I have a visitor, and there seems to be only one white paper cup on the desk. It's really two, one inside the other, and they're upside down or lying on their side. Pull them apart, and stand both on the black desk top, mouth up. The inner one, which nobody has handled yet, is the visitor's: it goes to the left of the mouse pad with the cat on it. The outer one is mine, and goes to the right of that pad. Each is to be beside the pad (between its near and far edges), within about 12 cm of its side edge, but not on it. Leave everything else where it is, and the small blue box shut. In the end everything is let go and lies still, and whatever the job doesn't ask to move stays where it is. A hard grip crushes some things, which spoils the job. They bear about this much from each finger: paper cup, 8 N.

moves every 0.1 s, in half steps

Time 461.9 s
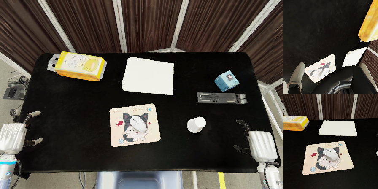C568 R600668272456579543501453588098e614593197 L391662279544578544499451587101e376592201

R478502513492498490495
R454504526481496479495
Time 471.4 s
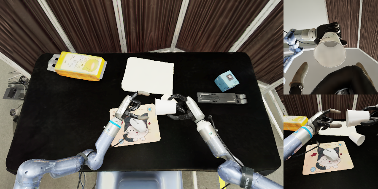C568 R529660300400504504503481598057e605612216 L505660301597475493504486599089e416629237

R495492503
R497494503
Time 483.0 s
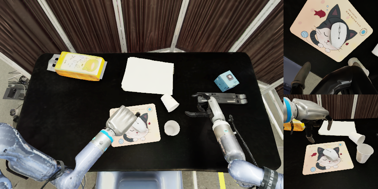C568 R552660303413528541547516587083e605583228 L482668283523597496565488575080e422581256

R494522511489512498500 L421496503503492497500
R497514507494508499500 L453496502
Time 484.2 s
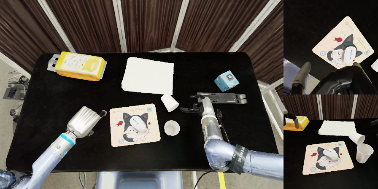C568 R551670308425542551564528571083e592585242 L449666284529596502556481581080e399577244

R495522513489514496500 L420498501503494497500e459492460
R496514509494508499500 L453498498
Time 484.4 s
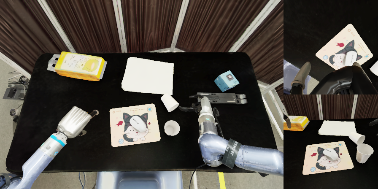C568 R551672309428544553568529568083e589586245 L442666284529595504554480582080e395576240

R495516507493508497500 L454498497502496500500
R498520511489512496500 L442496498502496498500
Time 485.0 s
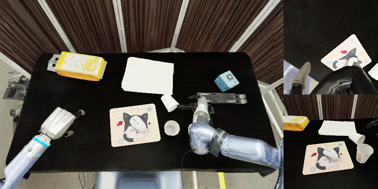C568 R551678312435552556575533557083e581588250 L426665284533594507550477584081e390575234

R492528510489512496500 L420496501504494499500
R493518506492508500500 L454498497
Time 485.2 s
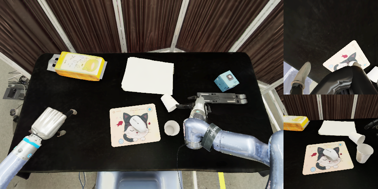C568 R550681313438555556578534553083e578589251 L419665284532594509548476584081e388576232

R493518506494508499500 L458496497502496500500
R491524508493508497500 L453496498502496498500
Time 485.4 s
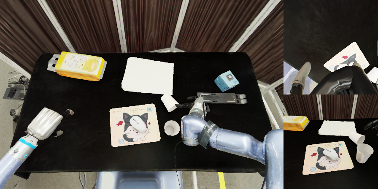C568 R550683314440556557579534550083e576591252 L415664284533594510547475585081e387576231

R489526504494508499500 L445498500502496500500
R491522504494506499500 L459498499502498498500
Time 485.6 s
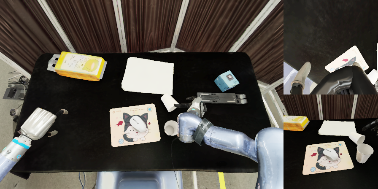C568 R549685314442558557581535548083e574593253 L410664284534593511545474585081e386576230

R495514503 L475498497
R492510502 L481500498502498500500
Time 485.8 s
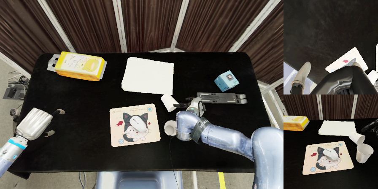C568 R549686315442559556581535547083e572593253 L408664284534593511545474585081e386577229

R492512500 L481500498
R492512500 L481500498
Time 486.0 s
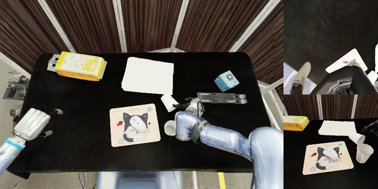C568 R548687314442559556581535546083e572595254 L405664284534593512544473586081e385577228

R494510501 L485500499
R496508501 L487500499500498498500
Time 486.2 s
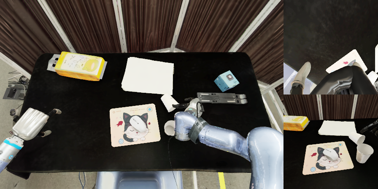C568 R548688314442559556581535546083e571595254 L404664284534593512544473586081e385577228

R494508501 L487500497
R496508501 L485500497
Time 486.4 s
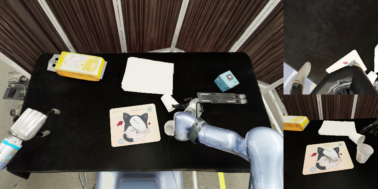C568 R547689314442559556581535546083e571596254 L402664284535593512543473586081e385578227

R496508499 L489500498
R498504500 L496502499
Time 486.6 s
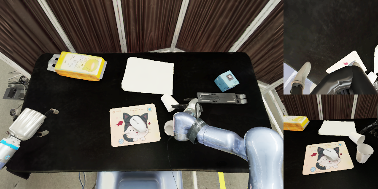C568 R547689314442559556581535547083e571596254 L401663284535593512543473586081e385578227

hold
hold
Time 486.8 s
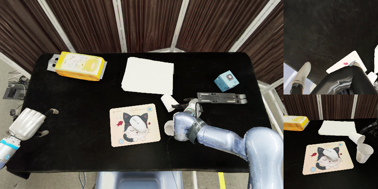C568 R547690314442559557581535546083e570597254 L401664284535593512543473586081e385578227

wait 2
R489520498
R483536497
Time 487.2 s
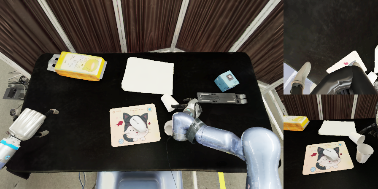C568 R546692314442559557581535546083e569599254 L401664284535593512543473586081e384578227

R477550497
R477552499
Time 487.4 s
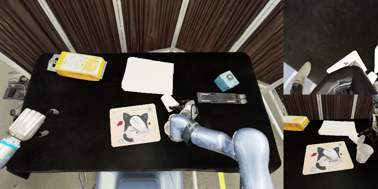C568 R544697314442559557581535546083e566603254 L401664284535593512543473586081e384578227

R477548497
R479540498
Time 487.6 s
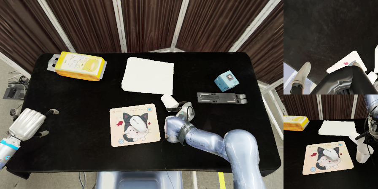C568 R542702314442559557581535546083e564606253 L401664284535593512543473586081e384578227

R490520500500500500480
R496506499500500500480
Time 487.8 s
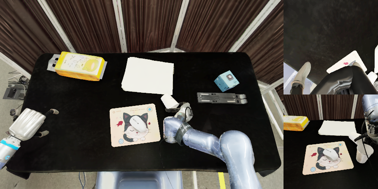C568 R541704314442559556581536546074e562608253 L401664284535593512543473586081e384578227

R500498502500502500490
hold
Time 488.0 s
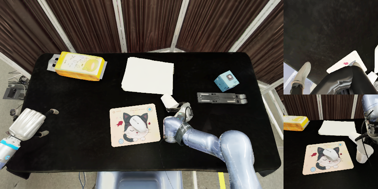C568 R541704314442559557581536546069e562608253 L401664284535593512543473586081e384578227

hold
hold
R500486500
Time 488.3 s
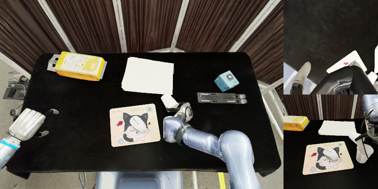C568 R541704314442559557581536546069e562608253 L401664284535593512543473586081e384578227

R500470500
R500440502
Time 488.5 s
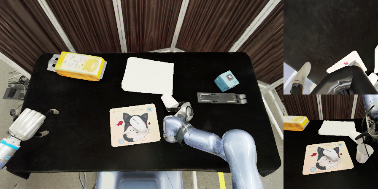C568 R541699314442559557581536546069e564605254 L401664284535593512543473586081e384578227

R500420502
R503446503
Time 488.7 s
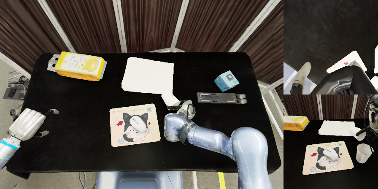C568 R541692314442559557581536546069e565601254 L401664284535593512543473586081e384578227

R503482503
hold
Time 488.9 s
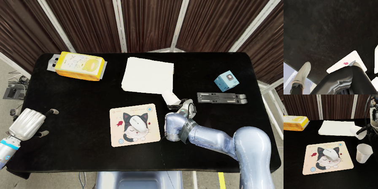C568 R541691314443559557582536546069e566599255 L401664284535593512543473586081e384578227

hold
hold
R498472500502494498500
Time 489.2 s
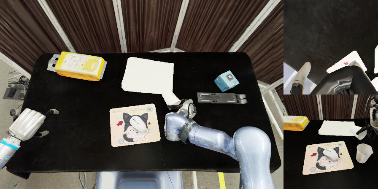C568 R541690314442559556581535546069e566599255 L401664284535593512543473586081e384578227

R496442501503490495500
R493444506507480492500
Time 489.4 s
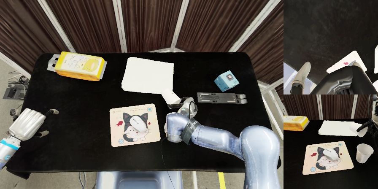C568 R540684314440559554579533551069e568595255 L401664284535593512543473586081e384578227

R489462504510468488500
R486476503509464486500
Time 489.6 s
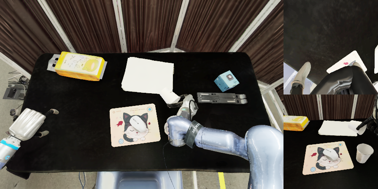C568 R538681314437561548574528561069e569592255 L401664284535593512543473586081e384578227

R489480504509464486500
R487482505511464485500
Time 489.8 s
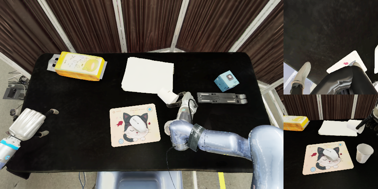C568 R537679315434562542566522571069e570591254 L401664284535593512543473586081e384578227

R486486503511464485500
R486488503509464486500
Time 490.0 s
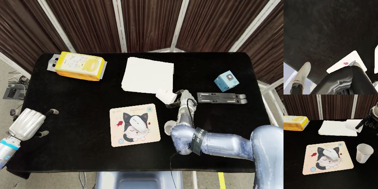C568 R535678315432564536557516580069e572590254 L401664284535593512543473586081e384578227

R488488503509464486500
R486488503512464487500
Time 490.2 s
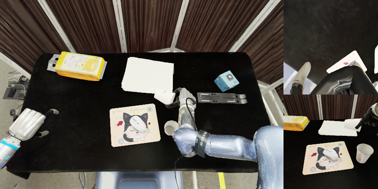C568 R534677315431566529547510588069e573589254 L401664284535593512543473586081e384578227

R486490503512464487500
R486490503509464486500
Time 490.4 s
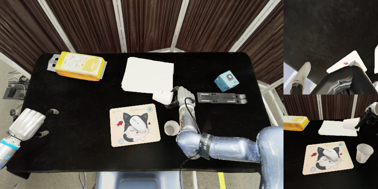C568 R532676315431569523536505593069e575588253 L401664284535593512543473586081e384578227

R486490503509464486500
R484490503509464486500
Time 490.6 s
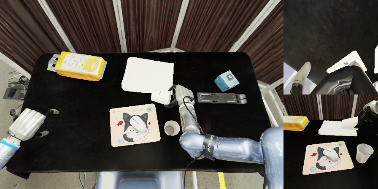C568 R530674316432572516523500597069e576586252 L401664284535593512543473586081e384578227

R486492501509464486500
R486490501509464486500
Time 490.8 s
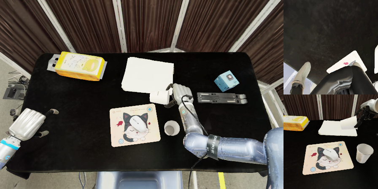C568 R529674316433574511514497599069e577585252 L401664284535593512543473586081e384578227

R488490501509464486500
R486490503511464485500
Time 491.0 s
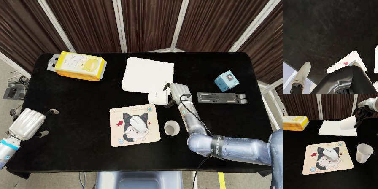C568 R527672316437577504497492600069e579584251 L401664284535593512543473586081e384578227

R487490505511464485500
R484492501511464485500
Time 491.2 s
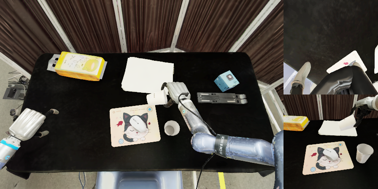C568 R525671316441581499483489598069e580583250 L401664284535593512543473586081e384578227

R482492500511466485500
R474496495513466485500
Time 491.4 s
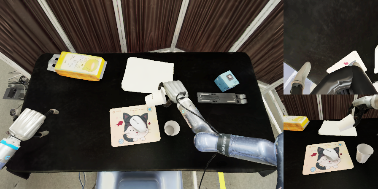C568 R522671316445584496471486595069e581583250 L401664284535593512543473586081e384578227

R472496496515466484500
R467500491515466483500
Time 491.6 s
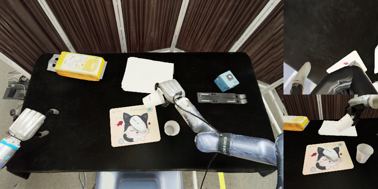C568 R519670316451587494459483589069e581583250 L401664284535593512543473586081e384578227

R463502488515466483500
R454502485515466484500
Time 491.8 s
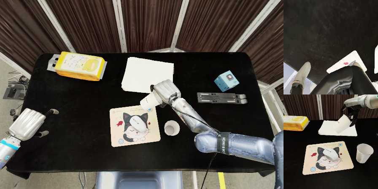C568 R515670314457590493447481583069e580584250 L401664284535593512543473586081e384578227

R452502486517468484500
R447504483519468484500
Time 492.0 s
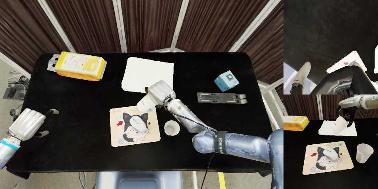C568 R510670313463593495437479575069e578584251 L401664284535593512543473586081e384578227

R442504480521468483500
R438506478521470483500
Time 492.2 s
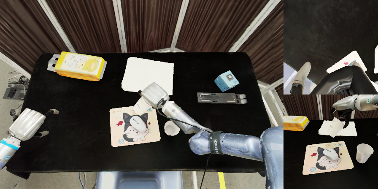C568 R504671311469595498428478565069e576586253 L401664284535593512543473586081e384578227

R434506477521470485500
R433508475522472487500
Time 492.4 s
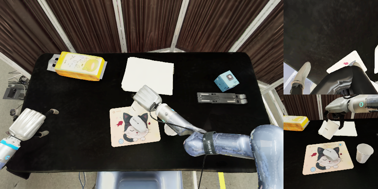C568 R499671309473596501422477558069e573587254 L401664284535593512543473586081e384578227

R433510473522474487500
R455506481512484491500
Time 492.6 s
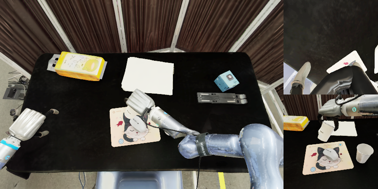C568 R491672306478597507415477547069e568589255 L401664284535593512543473586081e384578227

R455506481512484491500
R444508479518480490500
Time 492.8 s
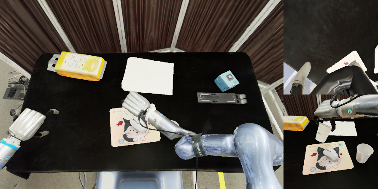C568 R487673304481598512411478541069e565590256 L401664284535593512543473586081e384578227

R448510476515482493500
R451508480514484491500
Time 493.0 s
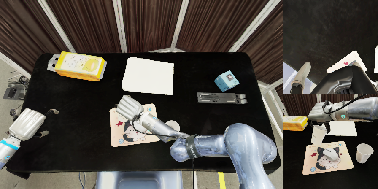C568 R481673302483597516408479534069e561592257 L401664284535593512543473586081e384578227

R444510479520480488500
R448508476515482493500
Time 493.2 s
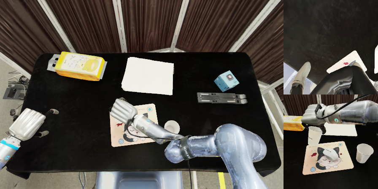C568 R475674300486597521405480526069e556593257 L401664284535593512543473586081e384578227

R450510478515484493500
R442510480520480490500
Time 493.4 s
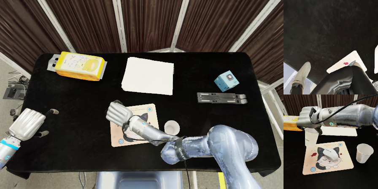C568 R470675298487595527403482519069e553594257 L401664284535593512543473586081e384578227

R450510476514482491500
R450512478514484491500
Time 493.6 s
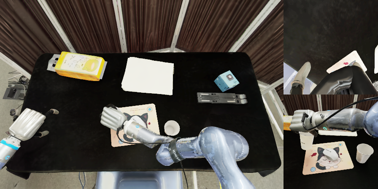C568 R465676296489594532402484512069e548596257 L401664284535593512543473586081e384578227

R442514478520480490500
R449514474514482491500
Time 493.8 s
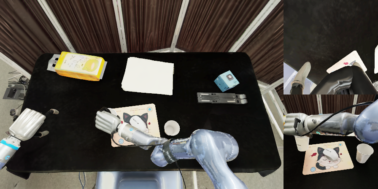C568 R459677293490592537401487504069e544597256 L401664284535593512543473586081e384578227

R452518477514484491500
R442520480520480488500
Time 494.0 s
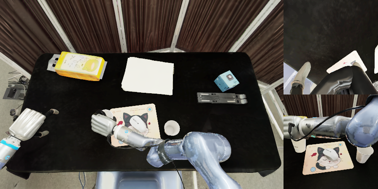C568 R454679292491590542400491498068e540599255 L401664284535593512543473586081e384578227

R450520476514482489500
R459526480512486491500
